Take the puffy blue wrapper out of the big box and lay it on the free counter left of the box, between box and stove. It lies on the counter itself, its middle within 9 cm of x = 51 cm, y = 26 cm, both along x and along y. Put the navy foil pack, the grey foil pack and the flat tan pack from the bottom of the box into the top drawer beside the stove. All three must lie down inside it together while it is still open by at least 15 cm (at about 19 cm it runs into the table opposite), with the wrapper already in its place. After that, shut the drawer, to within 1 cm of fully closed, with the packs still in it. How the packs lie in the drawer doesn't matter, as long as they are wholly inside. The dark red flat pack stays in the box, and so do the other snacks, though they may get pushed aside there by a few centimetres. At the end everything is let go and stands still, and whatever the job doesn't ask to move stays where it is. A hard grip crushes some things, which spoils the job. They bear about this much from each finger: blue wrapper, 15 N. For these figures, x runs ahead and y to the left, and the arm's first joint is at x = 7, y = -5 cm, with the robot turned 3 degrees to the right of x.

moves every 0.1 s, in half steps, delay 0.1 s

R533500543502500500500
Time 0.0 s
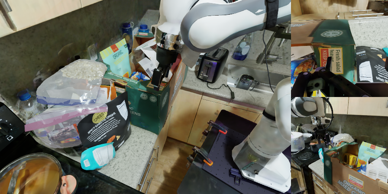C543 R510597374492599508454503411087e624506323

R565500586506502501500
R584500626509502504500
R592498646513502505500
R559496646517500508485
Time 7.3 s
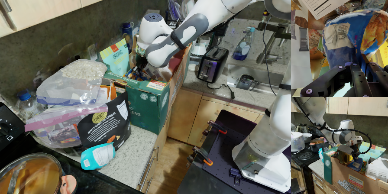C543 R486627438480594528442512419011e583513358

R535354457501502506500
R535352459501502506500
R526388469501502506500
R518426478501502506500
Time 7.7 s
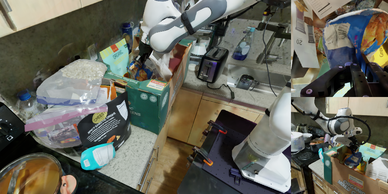C543 R490610433479594526442510419011e592508350

R510462486
R504480491
R499484494
R497480497
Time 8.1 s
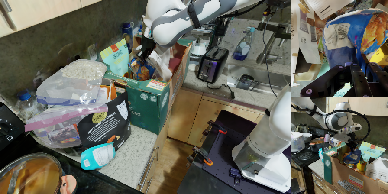C543 R492605431479594526442509419011e595507346

R497478497
R497480497
R499488498
R500496498
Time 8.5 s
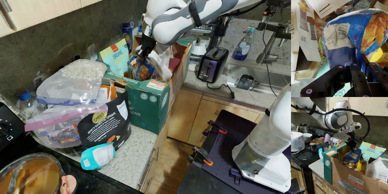C543 R492603431477594526441509419011e596506345

hold
R498504501
R497504503
R495502503
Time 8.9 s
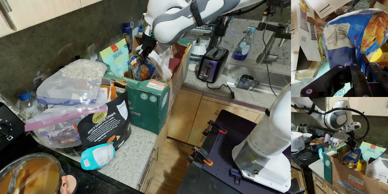C543 R492602430477594527441509419011e597506345

R495502503
R495502503
R497502503
hold
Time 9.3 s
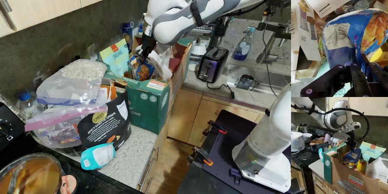C543 R492602430477593527441508420011e597506344

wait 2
R513448497
R529396493
R545348484
R560320474
R582338444499498494500
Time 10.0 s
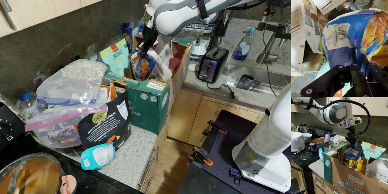C543 R494591431476593528439508421011e601505340

R598368419498500493500
R617416385494502490500
R630452357492504490500
R635476336492506490500
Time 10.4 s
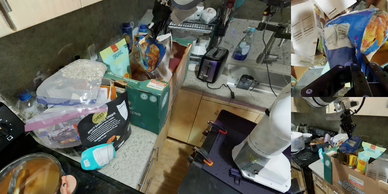C543 R506571422478593528438509422011e614505328

R636486324492510492500
R609490319492512492500
R580492316491514494500
R528498313492514492500
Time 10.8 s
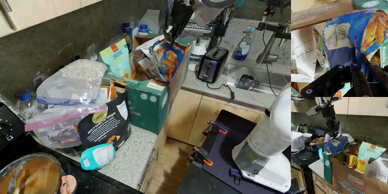C543 R521568398484595526435509425011e629509313

R486502313492516492500
R453504315490516491500
R435504319488516489500
R429500322486516488500
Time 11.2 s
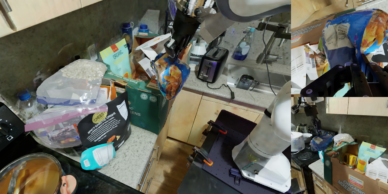C543 R518569371488596524430509430011e635513305

R422494324487516486500
R410498338485518486500
R401504350483520485500
R381524390479524485500
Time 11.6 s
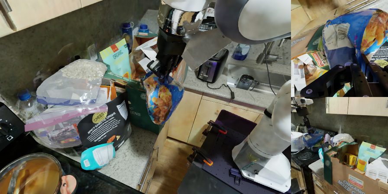C543 R508571348492597523425509435011e631512304

R363542427478528482500
R353568470478532482500
R346586499480536483500
R375620504492538492500
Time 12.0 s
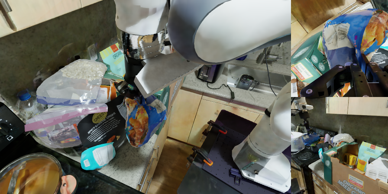C543 R490579333500599517416509446011e611507315

R406646497502542499500
R446668485516542504500
R478678474527544507500
R495684470533544508500
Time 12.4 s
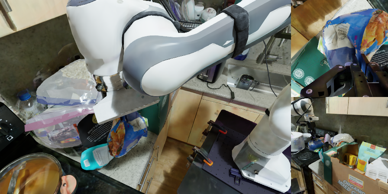C543 R477601334504598518407510466011e591507332

R503690470534542511500
R497680481525532508500
R490672491517522506500
R484646504508512502500
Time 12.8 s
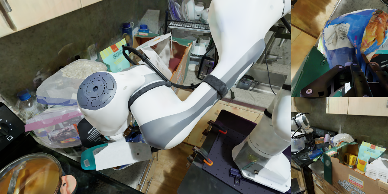C543 R478625330504595532402509485011e580510339

R483624512504506499500
R483594512
R483572510
R482540506
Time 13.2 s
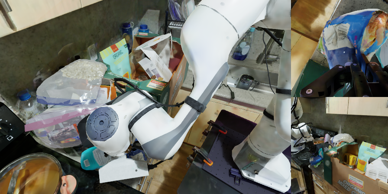C543 R477647331506594533401509490011e567518346

R483520504
R485508502
R485506501
R487508503
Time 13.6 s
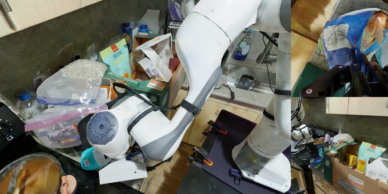C543 R477649331506594534401509491011e565520346

R489508503
R491508502504500501519
R494508499502500499519
R496508499500500498515
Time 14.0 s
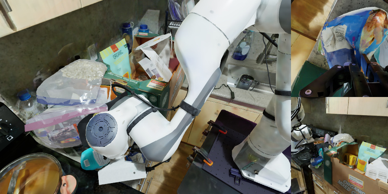C543 R475650331505594535401509490019e564520346

R499502504500500498506
R502496509
R504492509
R504490507
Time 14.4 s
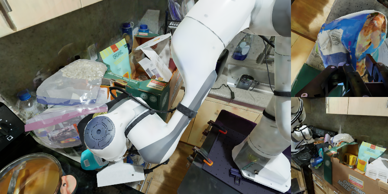C543 R474652330505594534401509490029e562521346

R505492505
R505492505
R505492503
R505492503
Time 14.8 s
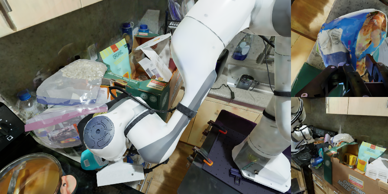C543 R475651331506594535401509491029e562521346

R503492503
R504494501
R504496501
R506498499
